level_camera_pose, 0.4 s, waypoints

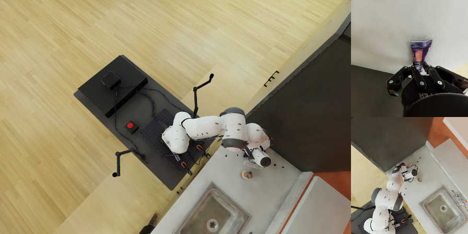R 587 1405 237, 9 91 40, -98 0 21, 31. Camera 1423, 0 94 34, 100 0 0
R647851309509591540402500521031

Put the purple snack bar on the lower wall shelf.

R646842308509591540402500522000
